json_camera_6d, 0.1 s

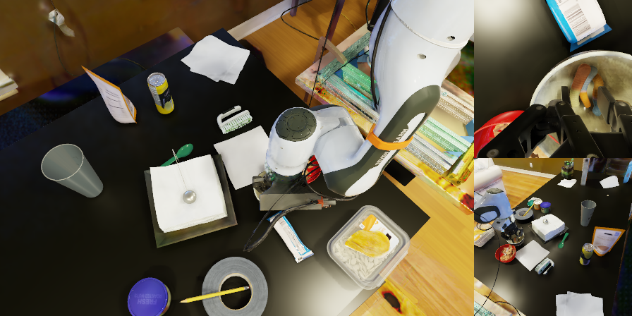R 108 95 840, 2 45 89, -100 2 1, 34. Camera 825, 0 -45 -89
{"arm": {"position": [0.108, 0.095, 0.840], "rotation": [0.020, 0.890, -0.455, -1.000, 0.025, 0.005], "gripper": 0.034}}

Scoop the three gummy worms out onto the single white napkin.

{"arm": {"position": [0.104, 0.098, 0.848], "rotation": [0.040, 0.888, -0.459, -0.999, 0.036, -0.017], "gripper": 0.034}}
